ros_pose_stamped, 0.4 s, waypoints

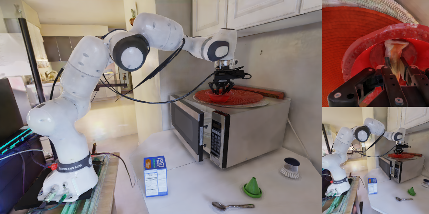R 729 185 341, 8 26 -96, -96 26 -1, 20. Camera 279 -616 551, 14 95 -28, 99 -16 -5
pose: {position: {x: 0.7291, y: 0.1847, z: 0.3415}, orientation: {x: -0.602, y: 0.787, z: 0.079, w: 0.109}}
gripper: {position: 0.0195}

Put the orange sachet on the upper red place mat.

pose: {position: {x: 0.7280, y: 0.2133, z: 0.4072}, orientation: {x: -0.576, y: 0.805, z: 0.083, w: 0.117}}
gripper: {position: 0.0000}
